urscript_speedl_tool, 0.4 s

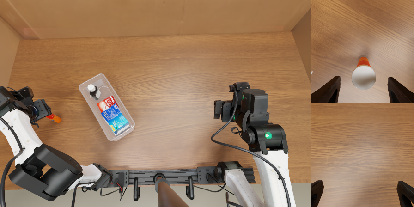R 269 666 239, -2 77 63, 100 0 3, 94. L -478 747 233, -19 93 33, 87 0 49, 59. Camera 900, -1 94 34, 100 1 0

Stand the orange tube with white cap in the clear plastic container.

speedl(in_tool([0.000, 0.000, 0.000, 0.00, 0.00, 0.00]), a=5) # right
rq_move(0) # right
speedl(in_tool([0.006, -0.003, 0.026, 0.01, 0.02, 0.00]), a=5) # left
rq_move(110) # left
